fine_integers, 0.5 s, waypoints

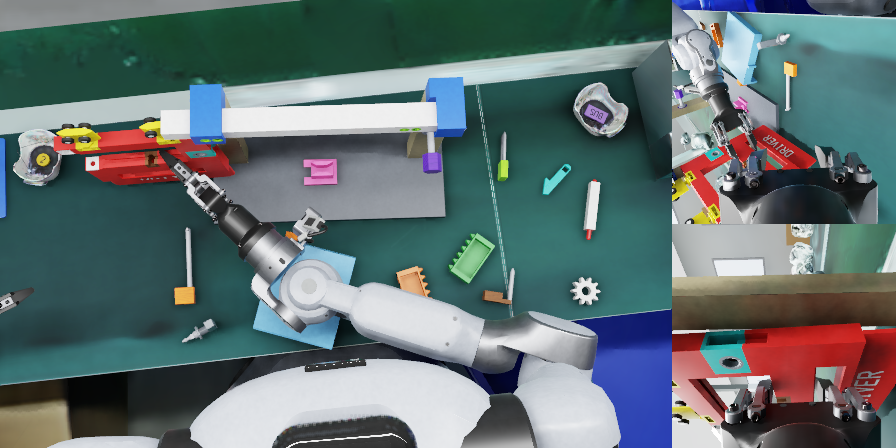R 436 214 137, 75 66 -1, 0 0 -100, 46. L 252 427 179, 41 -71 -56, 0 62 -79, 56. Camera 120 -3 1273, 17 -2 -99, -11 -99 0
43555,21366,13687,-14699,6706,-6664,4571,25243,42681,17890,-2653,24710,-11985,5582

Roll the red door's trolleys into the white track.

43679,21811,13743,-14693,6709,-6650,0,25261,42668,17895,-2640,24710,-11981,5686
